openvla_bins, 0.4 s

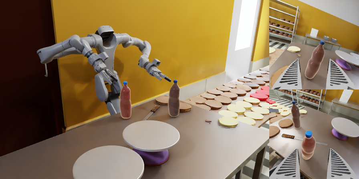R -151 -58 1701, 66 75 -5, -31 20 -93, 97. L 239 -76 1883, 49 50 -71, -79 -10 -61, 96. Camera 812, 0 -94 -34

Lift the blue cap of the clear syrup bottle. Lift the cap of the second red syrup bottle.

147 108 131 144 122 101 180 144 130 75 131 186 92 178
